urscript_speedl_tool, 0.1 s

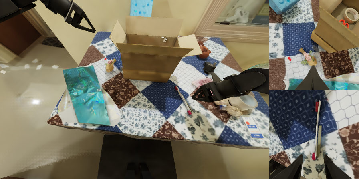R 283 346 160, -30 95 12, 93 26 26, 38. L -183 195 411, 58 79 20, 52 -17 -84, 0. Base. Camera 435, 0 87 50, 100 -1 0

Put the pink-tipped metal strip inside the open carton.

speedl(in_tool([0.020, -0.001, 0.119, 0.04, -0.07, -0.05]), a=5) # right
rq_move(153) # right
speedl(in_tool([0.000, 0.000, 0.000, 0.00, 0.00, 0.00]), a=5) # left
rq_move(255) # left
set_base([0.000, 0.000, 0.00])
